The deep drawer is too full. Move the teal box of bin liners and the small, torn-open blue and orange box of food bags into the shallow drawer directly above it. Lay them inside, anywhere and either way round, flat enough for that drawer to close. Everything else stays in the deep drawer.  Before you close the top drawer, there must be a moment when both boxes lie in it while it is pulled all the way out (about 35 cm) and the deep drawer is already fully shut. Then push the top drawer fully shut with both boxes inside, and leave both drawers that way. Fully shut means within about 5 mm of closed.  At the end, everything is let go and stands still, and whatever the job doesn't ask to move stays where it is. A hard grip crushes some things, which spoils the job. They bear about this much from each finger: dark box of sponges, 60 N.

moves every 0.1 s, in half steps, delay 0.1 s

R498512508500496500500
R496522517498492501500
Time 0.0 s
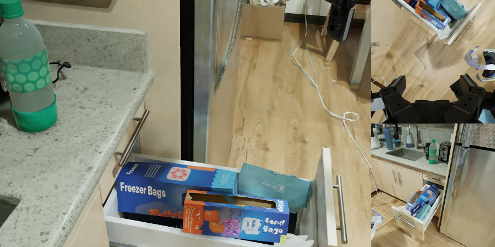C537 R552554358500600502590499543085

R491556543495482503500
R486584565493472504500
R480626596488458507500
R474660621485448509500
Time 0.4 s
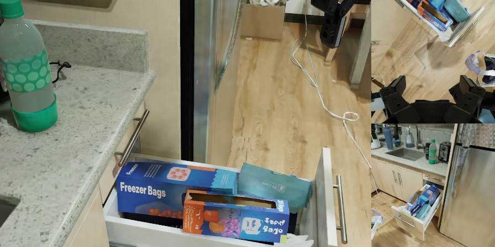C537 R550561364499600500587501550085

R472684639483438510500
R471700651481432512500
R469710657480430514500
R469714659480428514500
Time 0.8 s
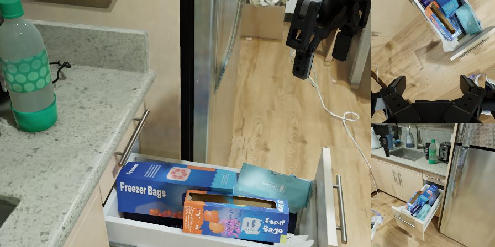C537 R546583381495600492570509570085

R470716662480428514500
R471718660480426514500
R471720658480428514500
R470722653480428514500
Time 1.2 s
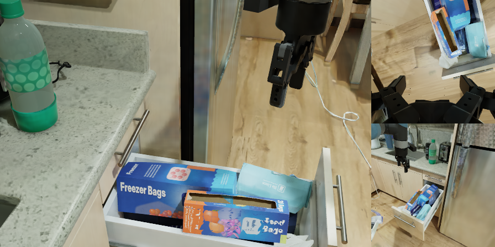C537 R542608401494598483545518587085

R472730629481436512500
R472740606483444510500
R478730565488458507500
R483718529490470506500
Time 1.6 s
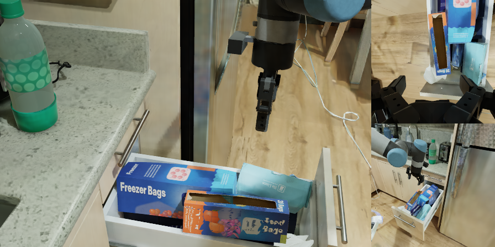C537 R539635416495596474520527594085

R489674503495482505500
R493636488497490503500
R496588484
R498554485
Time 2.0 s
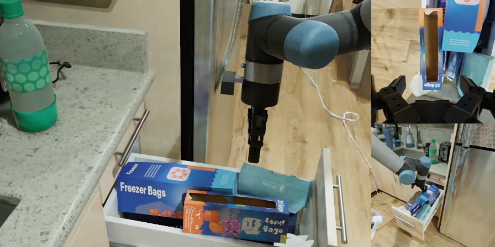C537 R537655417495596472513528595085

R499530489
R500516492
R500510492
R500506492
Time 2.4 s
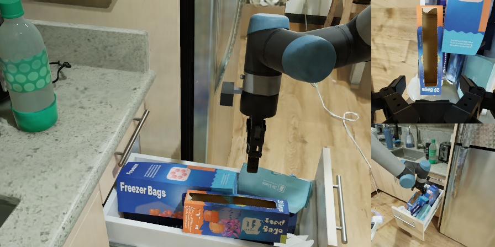C537 R537658417495596472512528595085

R500504494
hold
hold
hold
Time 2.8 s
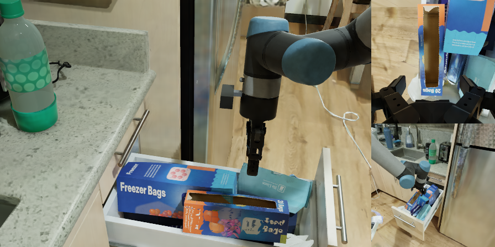C537 R537659416495596471512529595085

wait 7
R501498502
hold
hold
hold
hold
R500508498500500498493
R500520494500500498493
R496550483500500498493
R495580472
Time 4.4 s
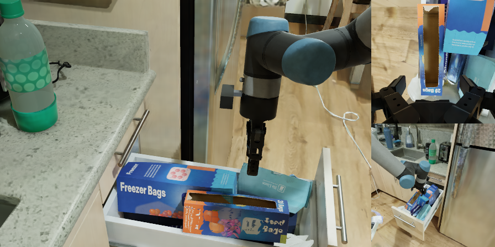C537 R537660416495596472512528595081

R491610461
R491630452
R493626453
R494616457
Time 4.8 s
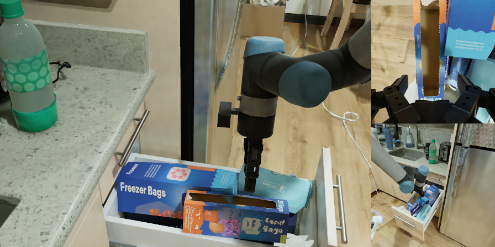C537 R536672412495596472512528595078

R495594464
R497576470
R498552477
R499534481
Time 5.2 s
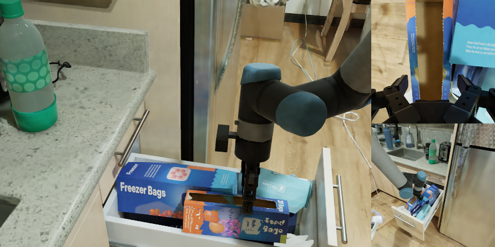C537 R535683409496596472512528595078

R499522485498502500460
R499514487498502500460
R500510492498502500460
R500504494
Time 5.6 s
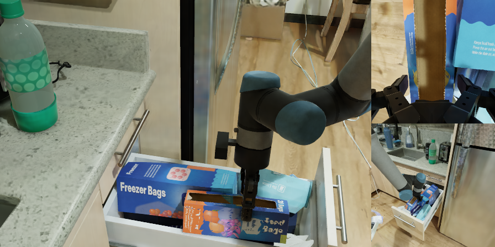C537 R535685408495596472513528595068

R500500498498500500460
R500498500500500500460
R500498500500500500460
R500498502500500500460
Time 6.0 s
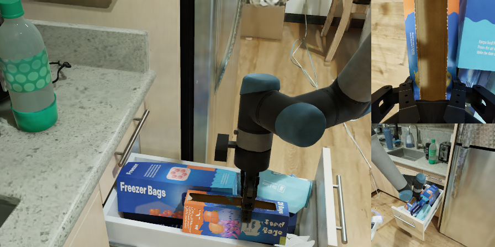C537 R535686407495596471513529595048

R500498502500500500460
hold
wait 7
R500484502
R498470500
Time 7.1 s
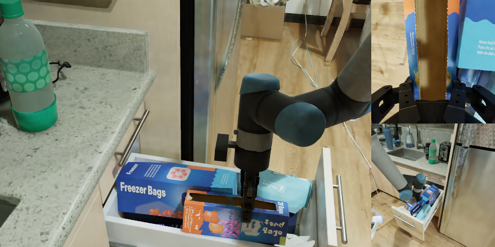C537 R535685407496596471513529595048

R497442497
R495418495
R490382491
R486350488
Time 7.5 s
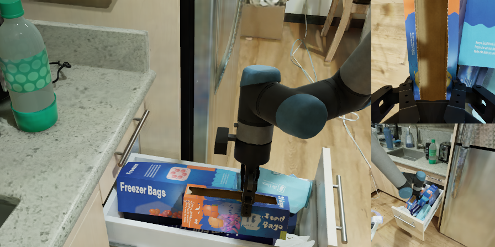C537 R535678407495596472513529595048

R474316481503514497490
R462290478505526495490
R441274471513552489490
R422266464516574485490
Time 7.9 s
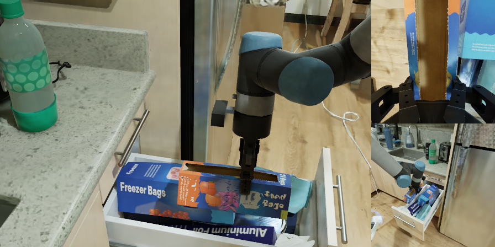C537 R531656405495596473520527594048

R405264460521594481490
R394264455524608477490
R369280455524618477490
R349294452524626477490
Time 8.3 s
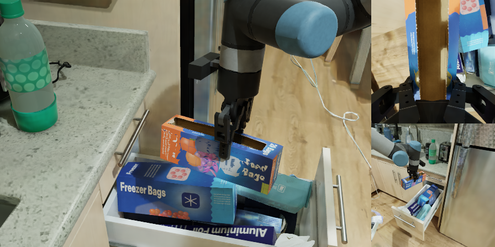C537 R519628401495599484557516580048

R316336454521628481490
R288372456518630484490
R263418460515626487490
R246456462511624490490
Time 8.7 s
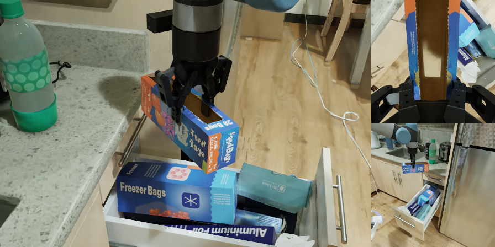C537 R498609396498600494590505542048

R243486465508618492490
R246506468508610494490
R280534472505586495490
R312558476505566497490
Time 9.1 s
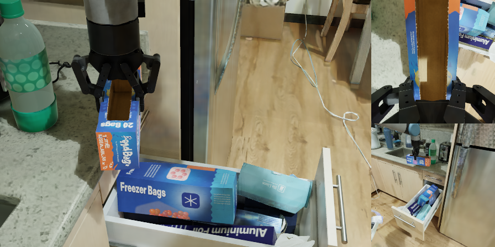C537 R467606393499600499600501496048

R362568482503542497490
R402572488500524498490
R440566491500512498490
R466560496
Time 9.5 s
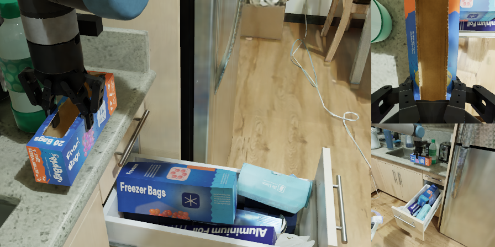C537 R451613391500600500598500479048

R482546498
R490532500
R494520499
R498514500
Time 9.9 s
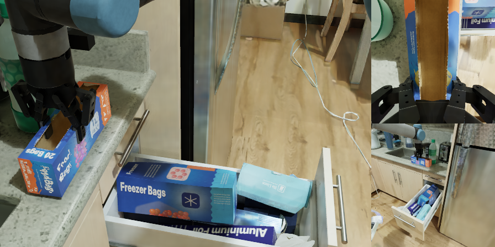C537 R449618391500600500598500478048

R500512500
R500510500
R500508500
R500508500
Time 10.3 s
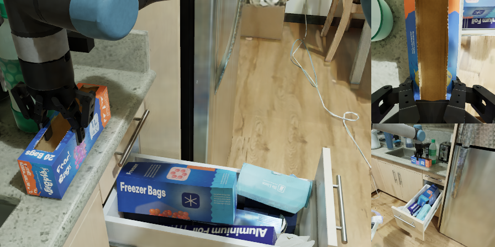C537 R449618391500600500598500478048

R500504500
hold
hold
hold
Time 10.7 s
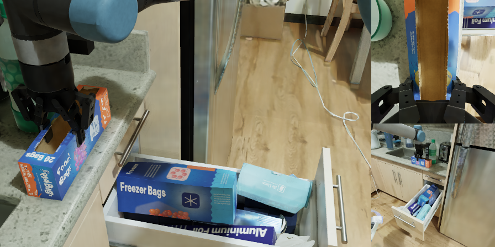C537 R449619391500600500598500478048

hold
R500498498500500500528
R500498498500500500528
R500498500500500500528
R500498500500500500528
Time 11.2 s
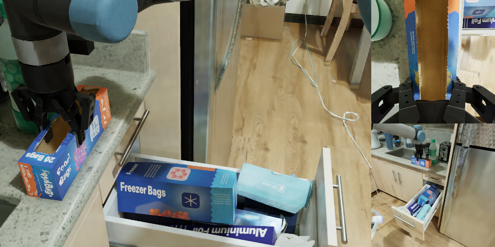C537 R449619391500600500598500478049

R500498500500500500527
R500498500500500500512
hold
hold
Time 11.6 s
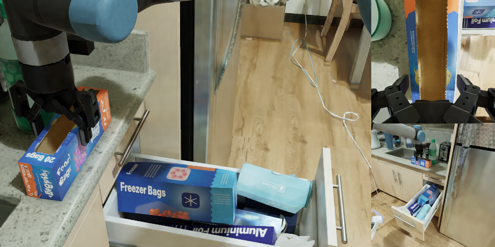C537 R449619390501600500598499478076

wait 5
R500486500
R500472500
R506444501501500502500
R513420505500500506500
R541424516504500517500
R569434527505500528500
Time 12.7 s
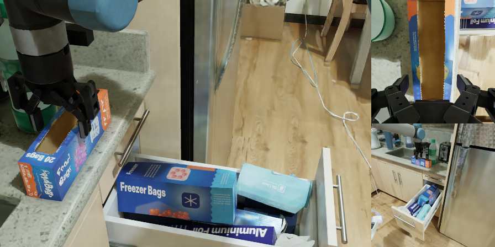C537 R450612391499600500598501478076

R616458547511500548500
R653478565515500565500
R673514590519500581460
R683542611522500594460
